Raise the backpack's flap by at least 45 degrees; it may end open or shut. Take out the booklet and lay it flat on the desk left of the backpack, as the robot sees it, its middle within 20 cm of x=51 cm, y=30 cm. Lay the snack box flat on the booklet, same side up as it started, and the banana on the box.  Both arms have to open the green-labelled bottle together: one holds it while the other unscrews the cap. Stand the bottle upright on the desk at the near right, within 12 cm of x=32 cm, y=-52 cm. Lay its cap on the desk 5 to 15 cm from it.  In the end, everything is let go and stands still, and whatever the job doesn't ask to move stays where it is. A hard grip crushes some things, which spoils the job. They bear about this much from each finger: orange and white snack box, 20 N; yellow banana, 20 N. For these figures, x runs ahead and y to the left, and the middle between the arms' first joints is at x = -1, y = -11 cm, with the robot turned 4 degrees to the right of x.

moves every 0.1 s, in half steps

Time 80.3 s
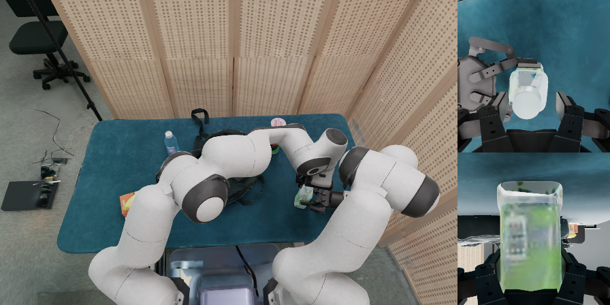C557 R583770368406525525474500403053e600647321 L586750366498600498402499519051e483651318

L507502503503498495460
L507502503503498495460
L507502503503498495460
L499504504502498500468
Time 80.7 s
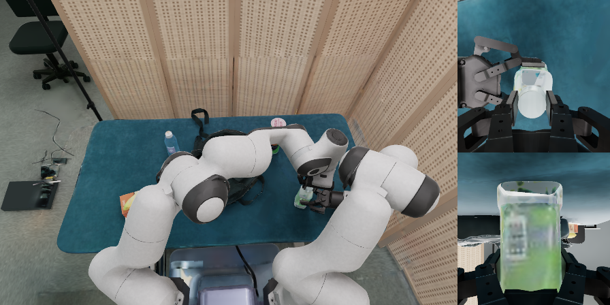C557 R583770368406525525474500403053e600647321 L587749366500600499402500519029e483651318

L497504503502498500470
L497504503502470500470
L497504503502444500470
L497504503502404500490
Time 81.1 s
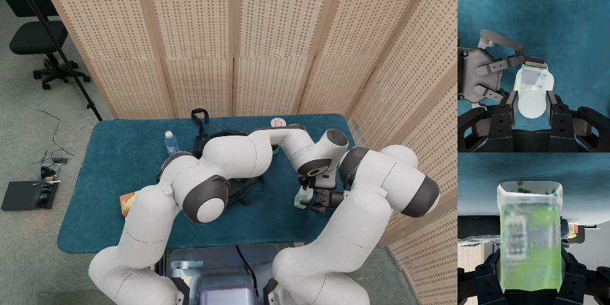C557 R583770368406525525474500403053e600647321 L587749366500600499400500501029e484651317

L495504503502376500490
L493504504500358500490
L492502502500350500490
L490500502500346500490
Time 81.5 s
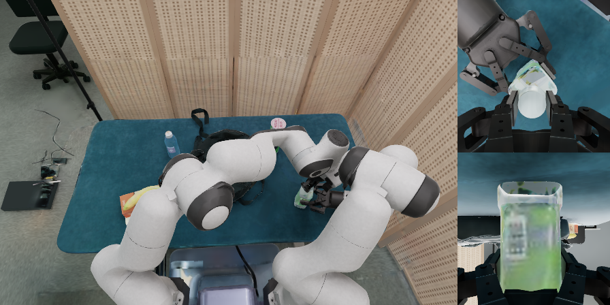C557 R583770368406525525474500403053e600647321 L588750366500600500424500435029e486650314

L490498500500344500490
L488498501498344500490
L487496499498342498490
L487498499498342498490
